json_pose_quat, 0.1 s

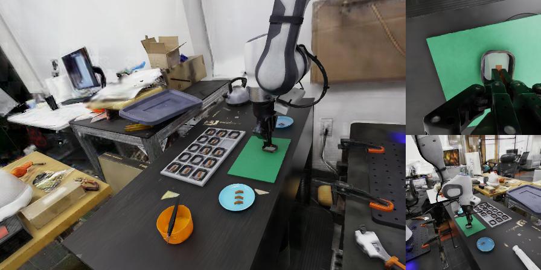R 428 -88 32, -1 0 -100, 19 98 0, 6. Camera 225 530 450, 54 -70 -47, -84 -50 -22
{"arm": {"position": [0.428, -0.088, 0.032], "rotation": [0.005, -0.097, -0.995, -0.001], "gripper": 0.006}}

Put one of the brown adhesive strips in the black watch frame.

{"arm": {"position": [0.427, -0.089, 0.034], "rotation": [0.004, -0.096, -0.995, -0.001], "gripper": 0.000}}
